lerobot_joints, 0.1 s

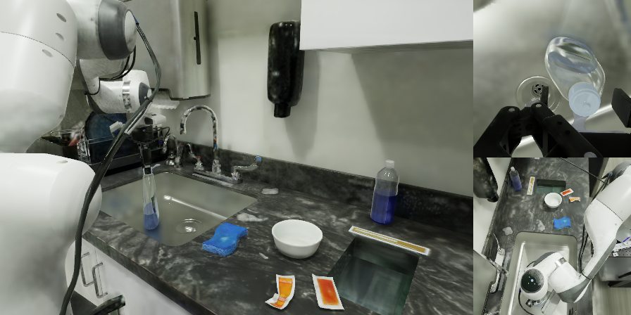R joints 28 32 10 -93 -7 125 73, 555 406 80, 1 0 -100, 54 84 0, 68. Camera -113 -431 422, 80 53 -28, 55 -84 -1
{"j1.pos": 28.1, "j2.pos": 32.0, "j3.pos": 9.9, "j4.pos": -93.4, "j5.pos": -7.4, "j6.pos": 125.4, "j7.pos": 73.1, "grip.pos": 78}

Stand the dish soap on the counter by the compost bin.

{"j1.pos": 28.0, "j2.pos": 32.4, "j3.pos": 9.9, "j4.pos": -93.0, "j5.pos": -7.3, "j6.pos": 125.3, "j7.pos": 72.9, "grip.pos": 73}
